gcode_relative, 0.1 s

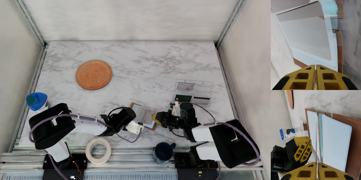R 201 -116 44, 35 84 -42, -22 -37 -90, 0. L 225 3 18, 58 -36 -73, -59 42 -69, 0. Camera -164 -6 944, 51 -2 -86, -1 -100 1

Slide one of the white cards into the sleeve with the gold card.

T1 G91 G1 X-0.2 Y-0.1 Z-1.1 A-0.1 B0.3 C0.0 S0.0
T2 G91 G1 X0.0 Y0.0 Z0.6 A0.0 B0.0 C0.0 S0.1
